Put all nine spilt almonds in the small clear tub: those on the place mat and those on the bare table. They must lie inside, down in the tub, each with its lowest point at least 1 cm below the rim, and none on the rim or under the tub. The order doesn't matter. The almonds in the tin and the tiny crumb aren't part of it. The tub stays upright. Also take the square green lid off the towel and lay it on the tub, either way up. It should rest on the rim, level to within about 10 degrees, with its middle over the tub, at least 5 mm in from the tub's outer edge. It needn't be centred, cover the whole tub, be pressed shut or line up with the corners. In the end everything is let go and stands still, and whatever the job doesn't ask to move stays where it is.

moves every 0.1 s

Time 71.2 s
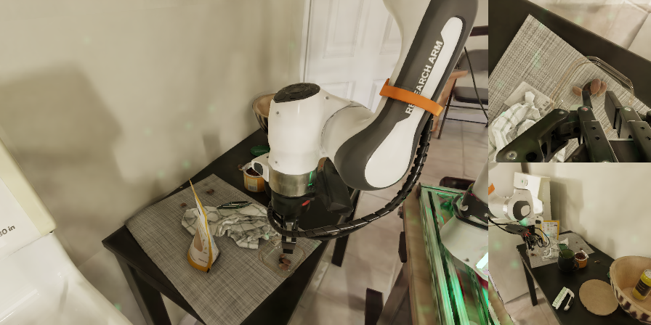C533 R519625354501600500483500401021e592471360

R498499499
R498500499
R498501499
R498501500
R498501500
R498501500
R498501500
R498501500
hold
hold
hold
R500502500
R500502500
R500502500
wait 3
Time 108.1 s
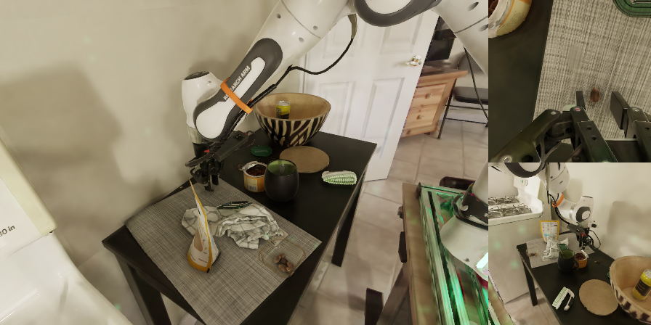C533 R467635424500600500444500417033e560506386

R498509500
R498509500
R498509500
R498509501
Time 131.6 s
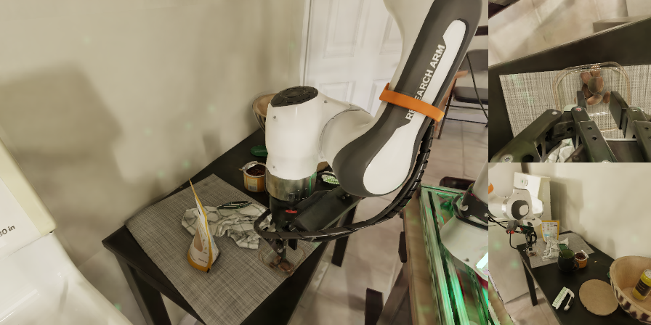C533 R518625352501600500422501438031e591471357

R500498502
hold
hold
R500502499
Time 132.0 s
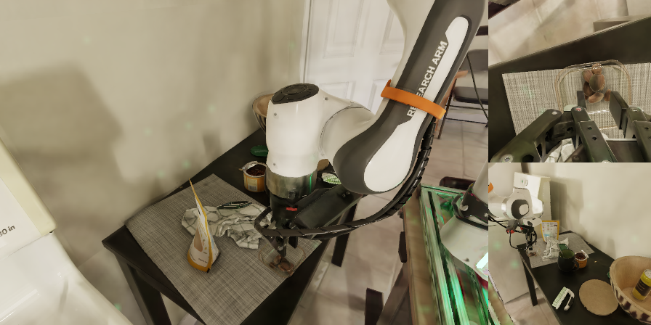C533 R518625352501600500422501438031e592471357

R499502499
R499502499
R499502500
R499502500
R499502500
R499502500
R499502500
R499502500
R499502500
R499502500
R498501500
R498501500
R497500500
R497500500
R492482516499499501500
R488464532499498501500
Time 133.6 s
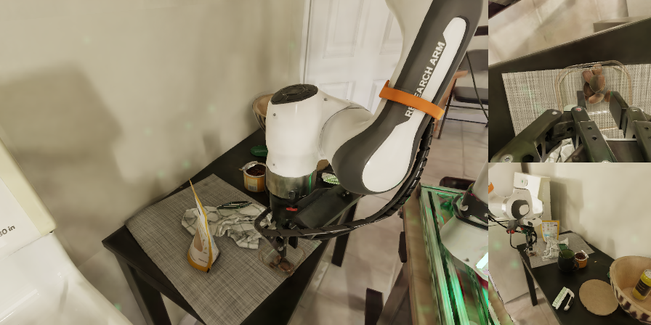C533 R517624353501600499422500437031e592471357

R484459544500497501500
R485459548501496500500
R487464545501496499500
R492474532500497499500
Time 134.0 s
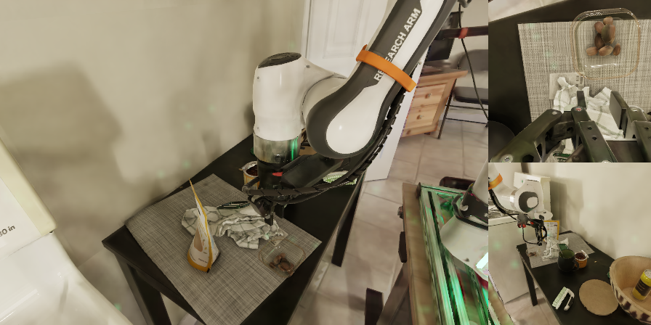C533 R511615368499600500424499434031e596469359

R490482531500497498500
R488487532500497498500
R484488537500496498500
R485492532500497498500
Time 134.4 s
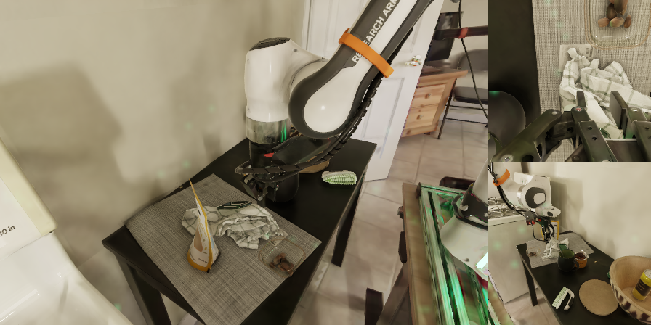C533 R507610378499600500427499432031e597469361

R484496535499497498500
R483499536499497497500
R481500540499496497500
R483500534499497497500
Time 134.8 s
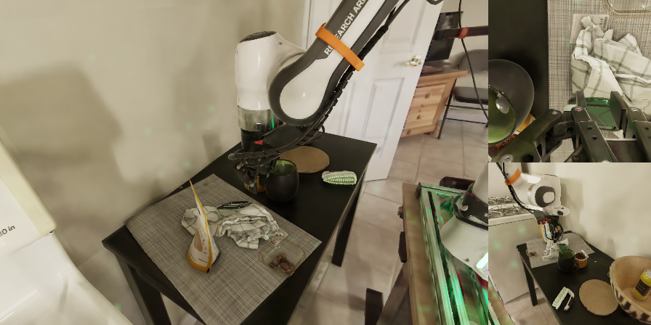C533 R503609389499600500429499429031e593471365

R484501536499497498500
R485502537499497498500
R485502541499497498500
R488502535499497498500
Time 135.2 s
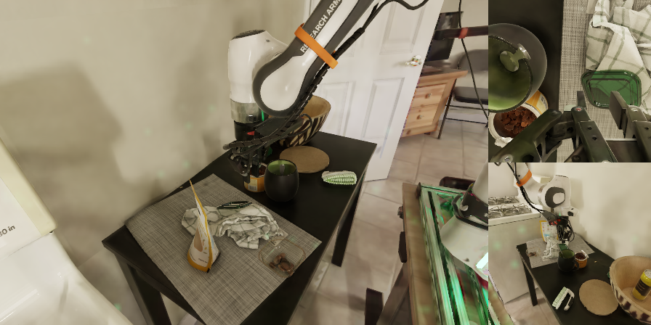C533 R499610399499600501431499427031e589473368

R487503537499497498500
R487503538499497497500
R486503542499497497500
R488503535499497498500
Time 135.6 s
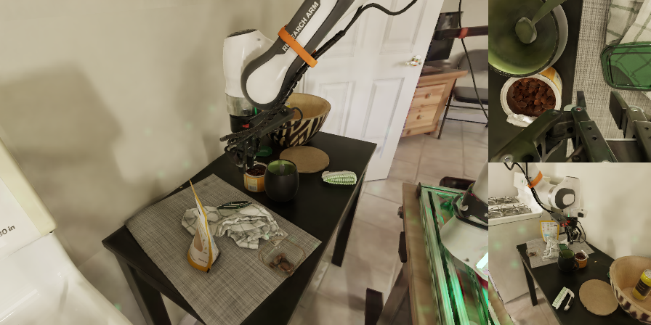C533 R496610413499600501434500425031e585477373

R488504537499497498500
R488505538499497498500
R487504542499497498500
R488504535499497498500
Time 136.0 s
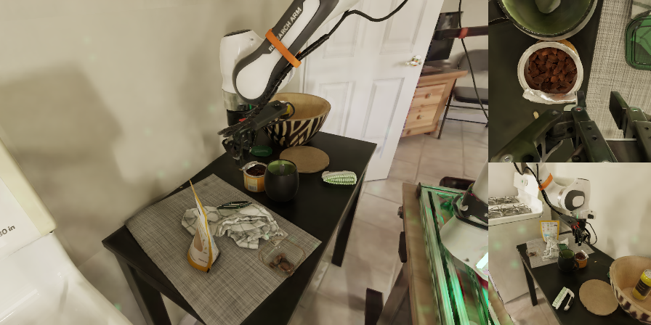C533 R493612425499600501437500423031e581480378

R489506537498497498500
R489509538498497498500
R489511542499496498500
R490510535499497498500
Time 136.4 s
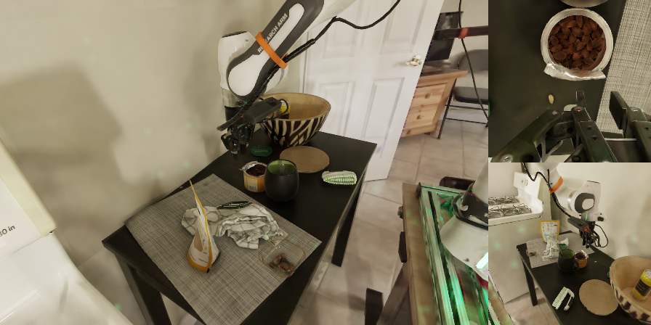C533 R491614437499600501439500421031e578485384

R492516534499497498500
R494522532499497498500
R496526533499497498500
R497524528499497499500
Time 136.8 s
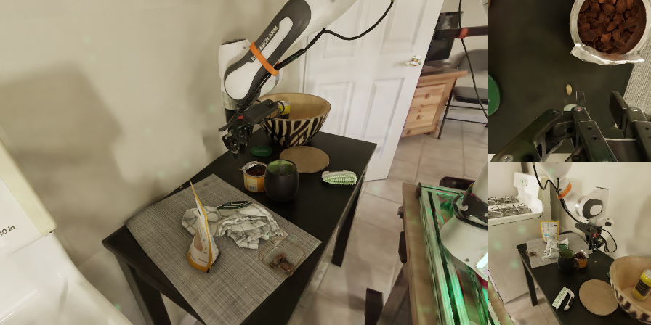C533 R491620446500600501442501419031e574491389

R497525522
R495523515
R494522510
R493519507
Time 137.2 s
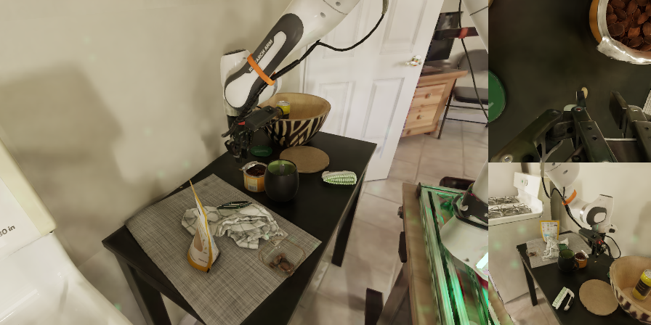C533 R491628451501600500443501418031e571496393

R494516506
R494512506
R495510506
R495508506
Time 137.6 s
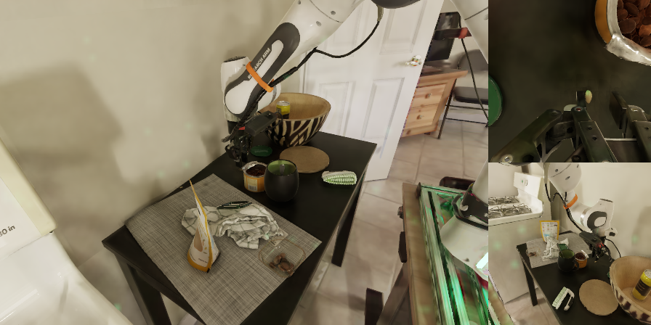C533 R491632452501600500443500418031e570499395

R495508505
R495508505
R495507504
R495504503
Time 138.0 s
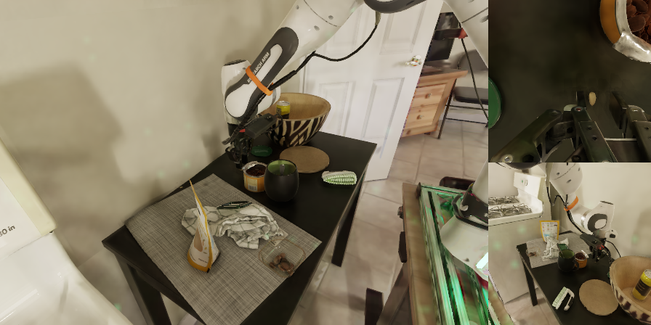C533 R491634453501600500443500418031e569501395

R495502503
R495500502
R495499502
R496499501
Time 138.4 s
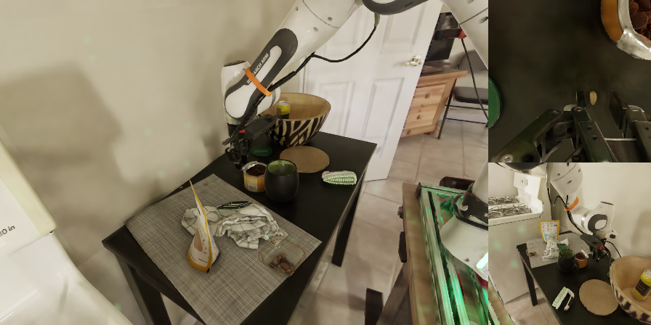C533 R491635453501600500443500418031e569502396

R497499501
R498500500
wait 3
R499503500
R499506501
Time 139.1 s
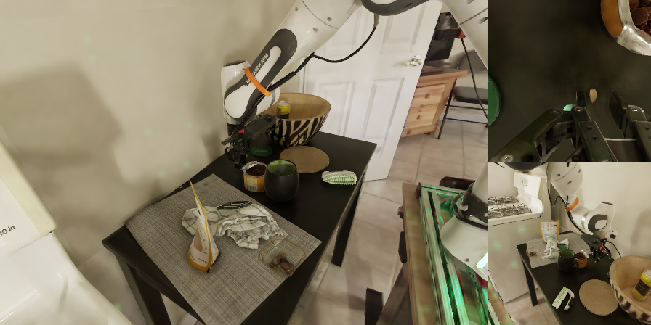C533 R490635454500600500443500418031e569502396

R499506501
R500508501
R500508500
R500507500
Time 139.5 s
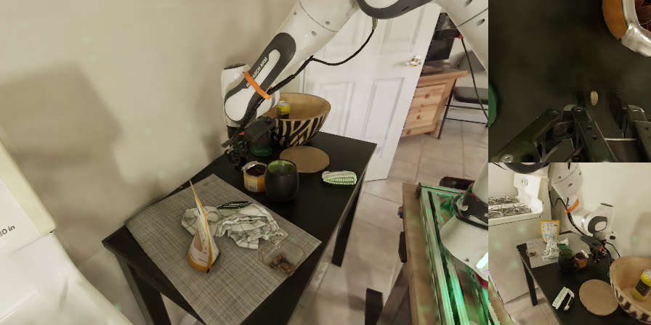C533 R490637454500600500443500418031e568503396

R500506500
R500505501
R500504501
R500504501
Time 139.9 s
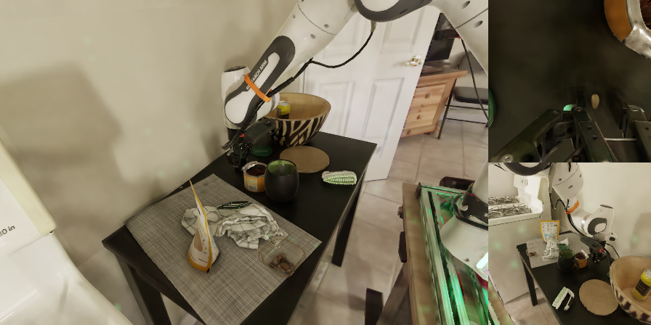C533 R490639454500600500443500418031e567504397

R500504500
R500505500
R500505500
R500506500
R500508500
R500509500
R501511500
R500500500
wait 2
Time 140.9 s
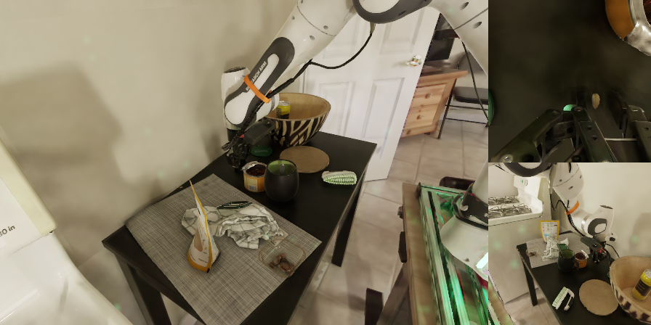C533 R490639454500600500443500418031e567505397

hold
R500500500500500500469
R500500500500500500469
R501500500500500500472
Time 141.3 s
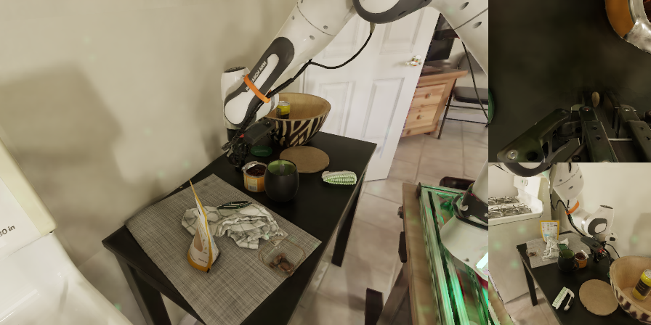C533 R489639454500600500443500418014e567505397

R501501499500500500482
R501501499500500500491
R501500499500500500494
R501500499500500500494
R501500499500500500494
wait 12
R500479494
R498457489
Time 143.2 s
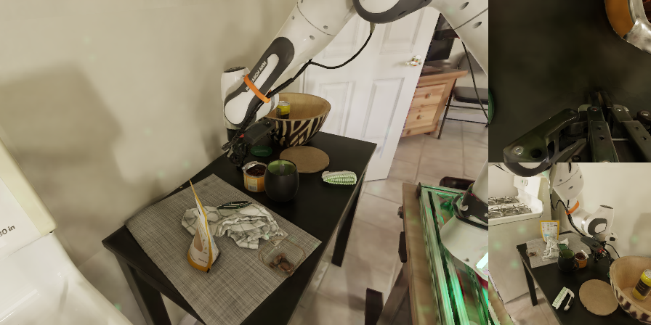C533 R489638454500600500443500418006e568504396

R495439476
R494427463
R500429447
R507437436499502497494
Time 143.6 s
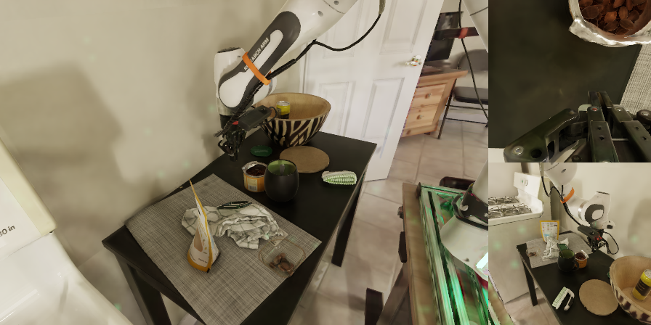C533 R485622445498600501445500417006e571495390

R516454436499502497494
R523468440499502497494
R527478447499503497494
R523484465500503498494
